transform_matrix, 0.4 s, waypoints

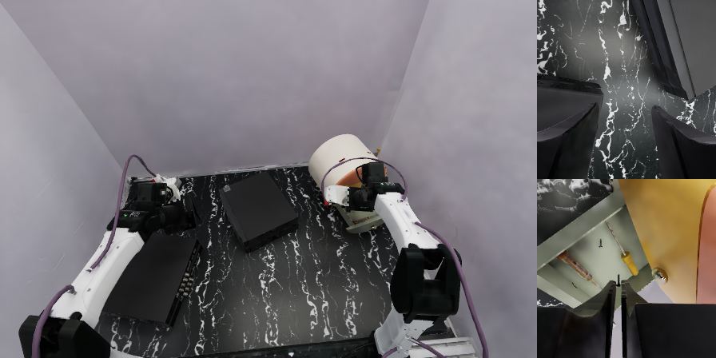R 445 -360 143, 52 11 -85, 86 -12 50, 4. L 388 202 185, 61 -26 -75, -1 -95 32, 55. Camera -48 -33 873, 65 -2 -76, -7 -100 -3
right matrix: 0.047 0.855 0.516 0.445 0.986 -0.122 0.112 -0.360 0.159 0.504 -0.849 0.143; gripper: 0.004
left matrix: 0.794 -0.013 0.607 0.388 0.182 -0.948 -0.259 0.202 0.579 0.317 -0.751 0.185; gripper: 0.055

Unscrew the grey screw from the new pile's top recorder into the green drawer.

right matrix: 0.017 0.902 0.432 0.452 0.987 -0.084 0.138 -0.377 0.161 0.424 -0.891 0.116; gripper: 0.000
left matrix: 0.786 -0.061 0.615 0.354 0.145 -0.949 -0.280 0.267 0.601 0.310 -0.737 0.164; gripper: 0.064
